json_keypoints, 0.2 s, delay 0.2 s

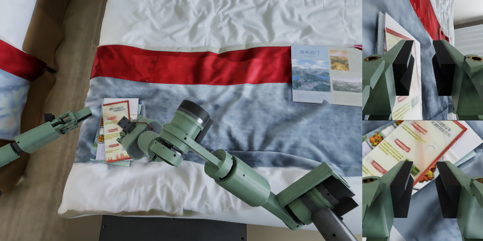R 455 132 84, 32 47 -83, 82 -57 -1, 21. L 503 286 64, 64 -71 -29, 1 -37 93, 17. Camera 302 -70 734, 27 7 -96, 7 -100 -6
{"right": {"points": [417.5, 76.3, 183.3, 438.5, 144.0, 84.3, 472.2, 120.6, 84.0]}, "left": {"points": [426.0, 370.8, 99.0, 503.2, 278.9, 81.0, 502.7, 292.8, 46.3]}}

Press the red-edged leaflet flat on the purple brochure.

{"right": {"points": [400.3, 4.5, 245.7, 399.5, 88.3, 147.5, 478.0, 34.2, 146.9]}, "left": {"points": [426.5, 372.9, 97.9, 503.7, 280.7, 80.4, 503.3, 295.0, 45.0]}}
